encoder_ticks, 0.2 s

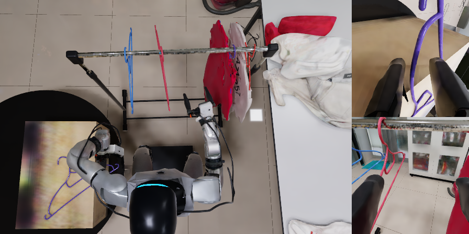R joints -3 -10 -4 -26 16 32 11, 352 -141 908, 95 29 -9, 29 -96 -2, 77. L joints -53 61 -105 12 -15 28 -75, 79 267 710, -71 16 -69, -71 -9 70, 23. Camera 86 -25 1863, 18 -4 -98, -3 -100 3
2016,1931,2005,1756,2234,2411,2179,77,1448,2744,850,2181,1878,2369,1196,23

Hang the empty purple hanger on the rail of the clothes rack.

2016,1931,2005,1756,2234,2411,2179,77,1443,2737,840,2199,1899,2343,1190,0
